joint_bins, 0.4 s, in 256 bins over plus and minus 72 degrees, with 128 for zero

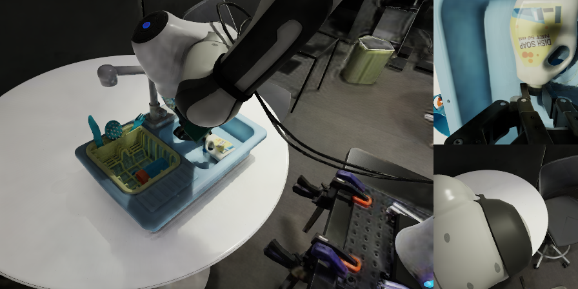R joints 18 32 -13 -114 -22 133 41, 565 -28 65, -13 -40 -91, 28 86 -42, 18. Camera 319 436 547, 29 -65 -70, -86 -49 10

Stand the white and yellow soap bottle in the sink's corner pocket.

128 128 128 128 128 128 128 17
